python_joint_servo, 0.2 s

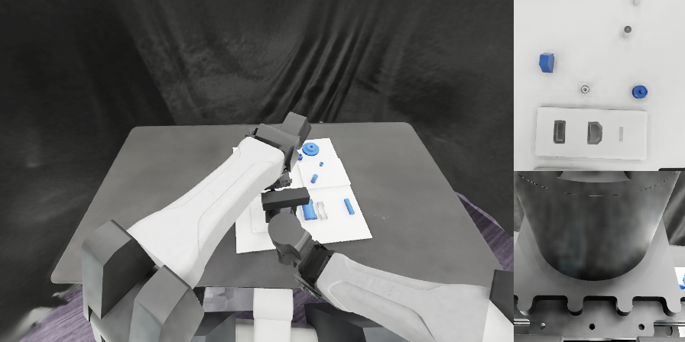R joints 46 105 41 49 39 10, 380 -3 71, 97 10 -21, 10 -100 -1, 9. L joints -35 125 110 -55 -17 -38, 402 1 79, 43 5 -90, 11 -99 -1, 29. Camera 157 37 547, 54 1 -84, -4 -100 -4
right.servo_j([0.801, 1.839, 0.717, 0.857, 0.687, 0.177])
right.gripper.move(0.009)
left.servo_j([-0.606, 2.176, 1.917, -0.968, -0.293, -0.661])
left.gripper.move(0.029)

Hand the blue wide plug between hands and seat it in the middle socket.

right.servo_j([0.801, 1.838, 0.717, 0.852, 0.687, 0.175])
right.gripper.move(0.000)
left.gripper.move(0.028)
